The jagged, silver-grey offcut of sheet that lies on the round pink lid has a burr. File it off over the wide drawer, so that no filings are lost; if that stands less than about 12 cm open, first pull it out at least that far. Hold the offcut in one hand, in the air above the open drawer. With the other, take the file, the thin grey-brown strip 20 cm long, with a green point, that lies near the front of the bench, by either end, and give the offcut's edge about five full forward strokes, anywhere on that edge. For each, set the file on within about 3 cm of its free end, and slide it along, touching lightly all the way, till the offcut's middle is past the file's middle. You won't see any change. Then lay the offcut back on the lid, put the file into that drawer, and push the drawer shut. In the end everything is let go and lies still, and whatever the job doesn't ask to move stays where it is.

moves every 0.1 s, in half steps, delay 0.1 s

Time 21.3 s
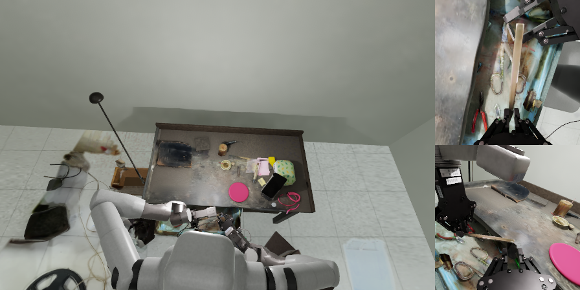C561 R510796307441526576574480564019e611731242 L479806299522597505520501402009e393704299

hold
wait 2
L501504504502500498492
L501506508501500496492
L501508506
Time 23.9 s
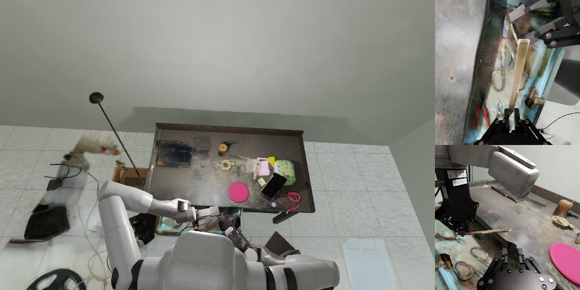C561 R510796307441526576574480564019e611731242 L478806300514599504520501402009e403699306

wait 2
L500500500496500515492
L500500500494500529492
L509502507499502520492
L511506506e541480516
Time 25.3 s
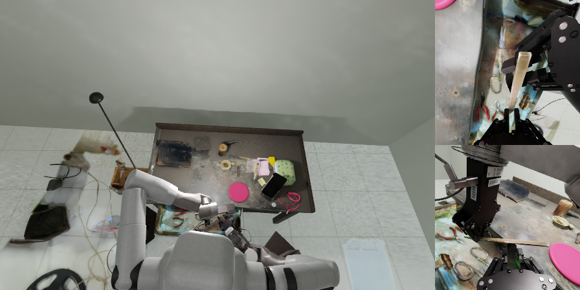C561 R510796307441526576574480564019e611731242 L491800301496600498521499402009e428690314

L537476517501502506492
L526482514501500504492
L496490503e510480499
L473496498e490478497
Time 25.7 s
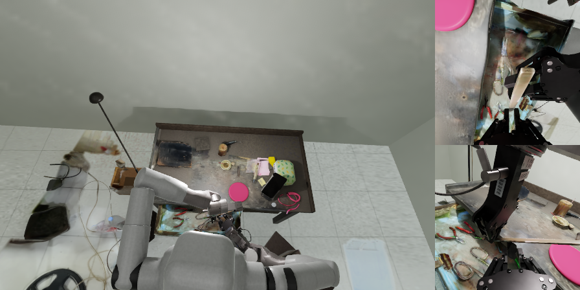C561 R510796307441526576574480564019e611731242 L498795303491600498520500402009e438686314

L428526492
L397552485
L402558476
L424550475
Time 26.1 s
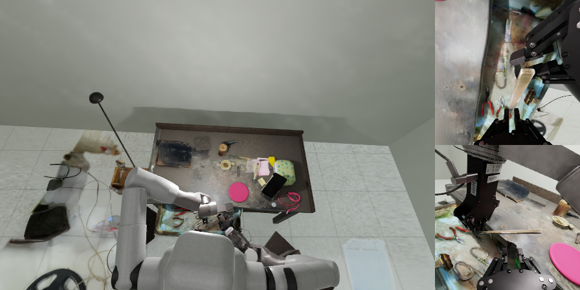C561 R510796307441526576574480564019e611731242 L485801302492600500520502402009e430686314

L462526487
L484510490
hold
hold
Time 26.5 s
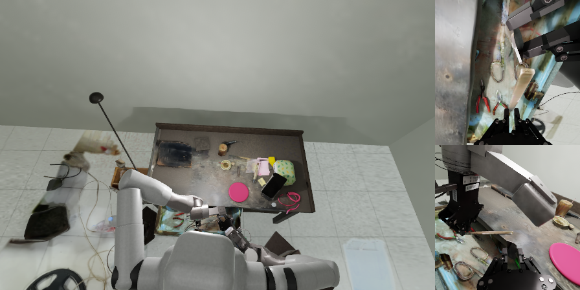C561 R510796307441526576574480564019e611731242 L478805300491600499520500402009e424689313

L512518502503502492492
L525536504504502483492
L516532496500498488492
L503516495
L510498503500500502492
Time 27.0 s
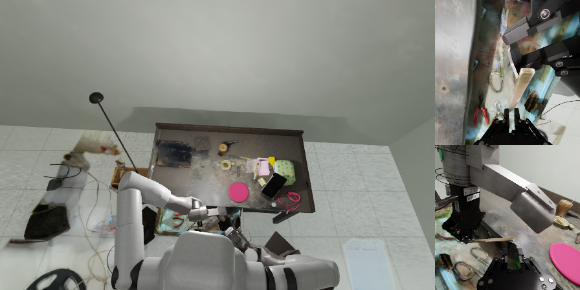C561 R510796307441526576574480564019e611731242 L482810300499600500520500402008e422693313

L517486508
L534472509501500504492e529490504
L542462514501500506492
L555454516501502506492
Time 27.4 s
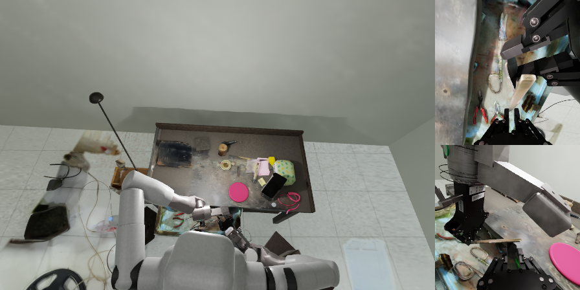C561 R510796307441526576574480564019e611731242 L486807300496600499521500402008e427692313

L555452518501502508492
L553454521501502508492
L549458519501502508492
L535468517503500506492
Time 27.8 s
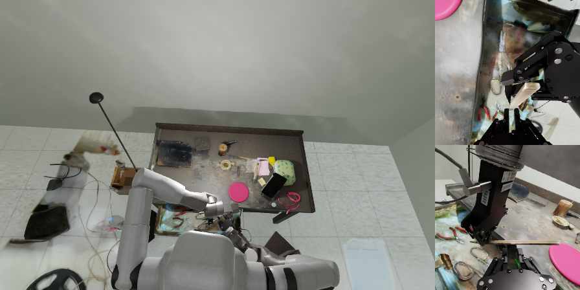C561 R510796307441526576574480564019e611731242 L496799301491600497520499402009e437687314

L524478515503500504492
L510488511
L505494509e512488498
L501498508e508490499
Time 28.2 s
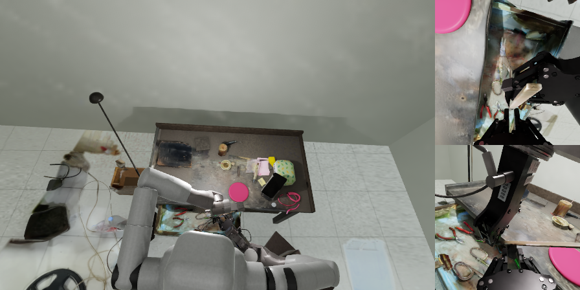C561 R510796307441526577574480564019e611731242 L500795302489599497520499402009e442685313

L499498508
L499498508
L499498508
L499498508
L499500506
L499500506
L499500506
L494498501504500497492
L490498497503500493492
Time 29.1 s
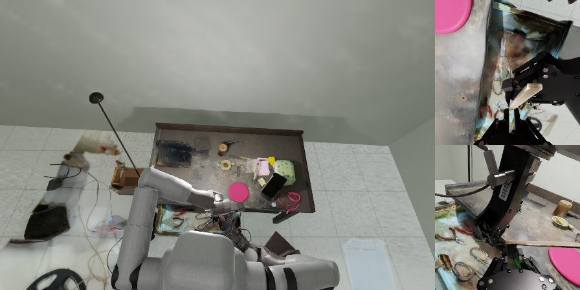C561 R510796307441526577574480564019e611731242 L500795303489599498520500402008e442684313

L471506494503502492492
L456516490501500490492
L430544480497500492492
L414566476
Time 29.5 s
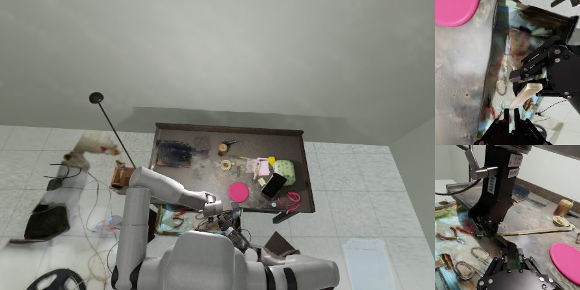C561 R510796307441526576574480564019e611731242 L495796304495600502520503402008e435684314

L421568471494498501492
L442558474494498501492
L471534480
L490514483
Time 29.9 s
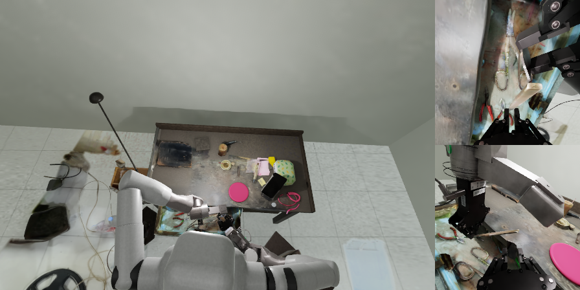C561 R510796307441526576574480564019e611731242 L481808303496600502520503402008e423691313

L502502488
L502502488
L502502488
L502502488
L501500492
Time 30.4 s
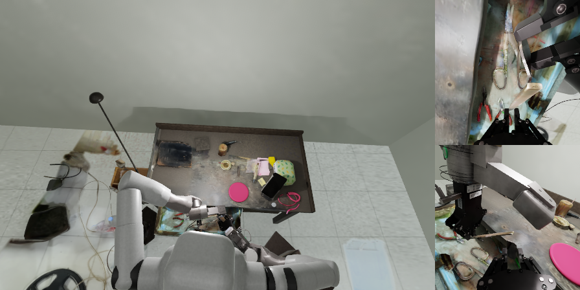C561 R510796307441526576574480564019e611731242 L480809302496600501520502402008e422692313

L501500494
hold
hold
hold
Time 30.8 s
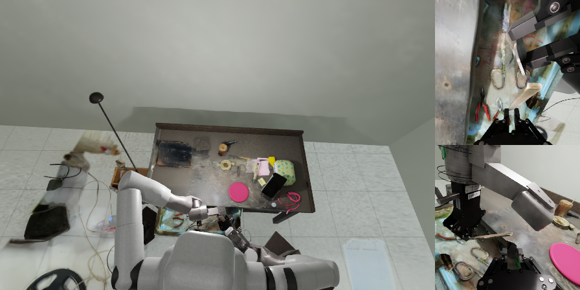C561 R510796307441526576574480564019e611731242 L480809301496600500520501402008e423692313

hold
L504504501500500502492
L507508505499500506492
L505508507
L503506506
L508496503
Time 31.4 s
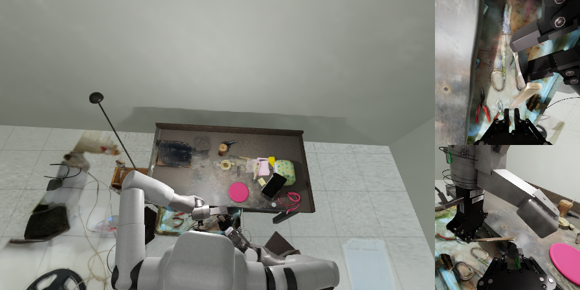C561 R510796307441526576574480564019e611731242 L481810301494600500520501402008e425693313

L517486504499502504492
L532472510
L543462516501500506492
L549454517501500508492
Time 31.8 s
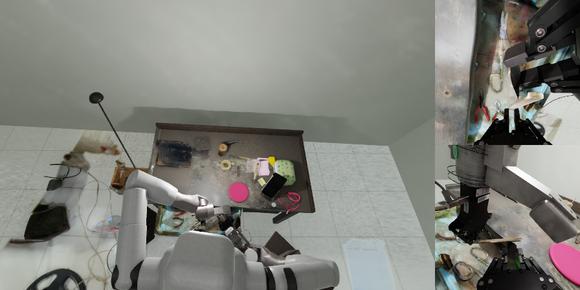C561 R510796307441526576574480564019e611731242 L486807301492600498520499402008e430691314

L555452520503502508492
L552454521503502508492
L547458519501502508492
L535470517501502506492
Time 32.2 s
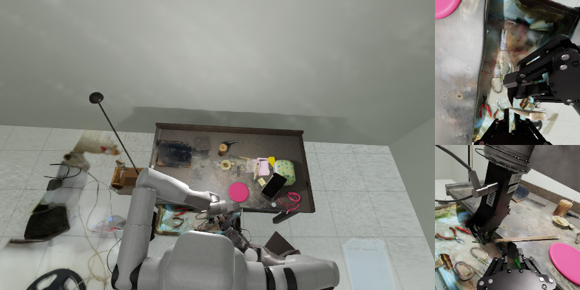C561 R510796307441526576574480564019e611731242 L496798302486599497520500402008e441686314

L524478515503500504492
L509488509
L503494508
L499498506
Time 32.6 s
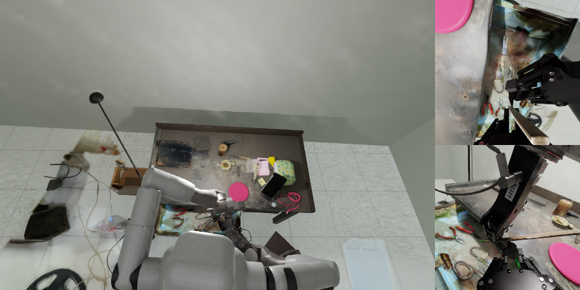C561 R510796307441526576574480564019e611731242 L500795304484599497520500402008e446683313

L499498506
L499498506
L499498506
L499498504
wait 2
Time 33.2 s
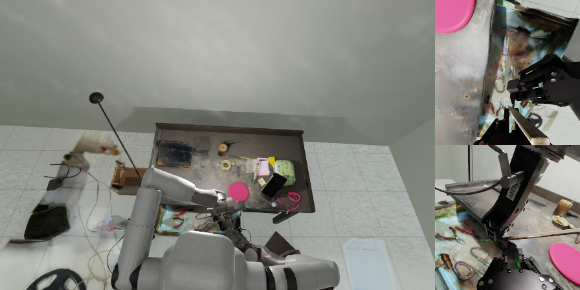C561 R510796307441526576574480564019e611731242 L500795304484599498520501402008e446683313

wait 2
L492500499
L486498498
L464498491499502496492
L446498488501502494492
R502502502 L420500479501500490492e413478500
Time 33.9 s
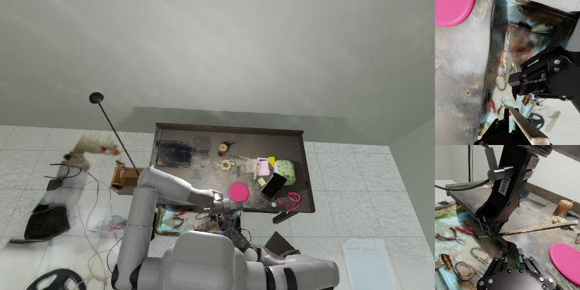C561 R510796307441526576574480564019e611731242 L495794304485599499519501402008e441682313

R504502501 L406500477500502488492e394476493
R509500509498498498490 L406504477500502488492
R514498516493498495490 L420510477498502488492
R524492527491500491490 L445520480497500492492
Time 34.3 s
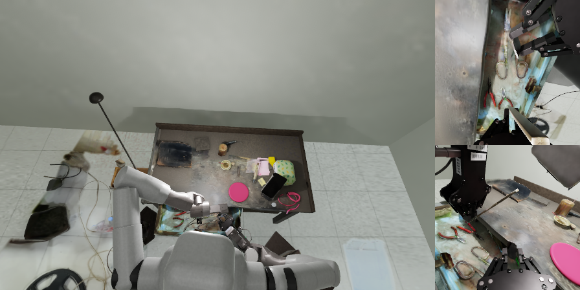C561 R510796307440527575573480565019e611731242 L480794302493600501517502401008e423679312

R527488532489498492490 L461526483
R530488538488496490490 L480532487
R532488540488498490490 L487536492
R532488540488498490490 L491536495
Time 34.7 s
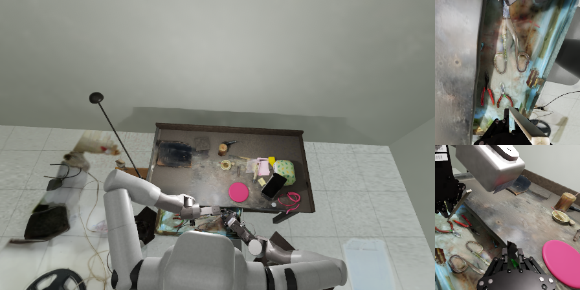C561 R515795313441538571570482569019e615723244 L472799300496600501516502401008e414682310

R532492540488496490490 L491536495
R532492542488498490490 L491536495
R532494542488498490490 L491536493e485540496
R532496540488496490490 L491536495e483544494
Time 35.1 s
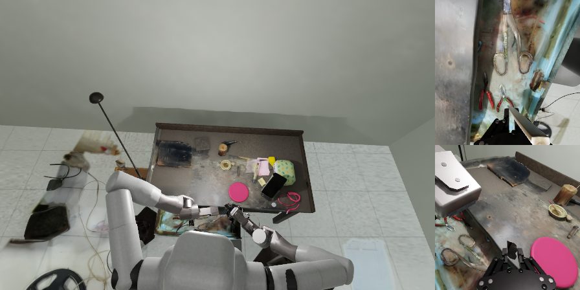C561 R521795320442550565567485572019e618718245 L470806301496600501516502401008e413687311

R534498542488498490490 L491536493
R534500542488498488490 L491536495
R534502542486498488490 L491538493
R535502543486498490490 L495538493497500505492
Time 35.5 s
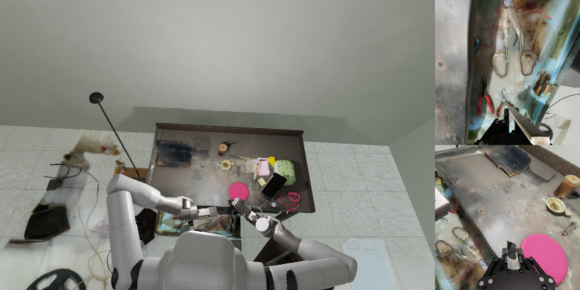C561 R526796326444560557564488576019e619714247 L468812301496600501517501401008e412694310

R535504543488498490490 L497536492497500508492e516540502
R532506542488498490490 L499536494497500510492e520542501
R528508540488498490490e492514515 L503538492495498511492
R526510539488498490490e490516516 L507536493497500508492
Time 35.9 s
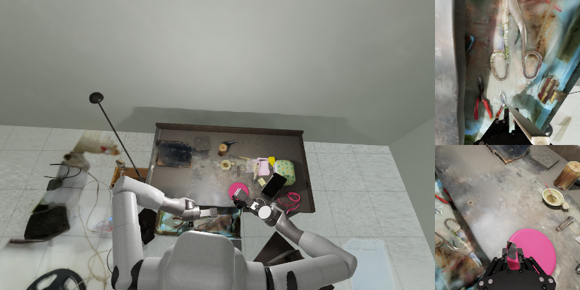C561 R532797333448570549561491578019e618714250 L467819301490600500517501401008e415700311

R523512533486498490490 L510534497499500506492
R522514527486498490490 L510532497
R518512528488498490490 L512532496
R516514524486498490490 L511532494
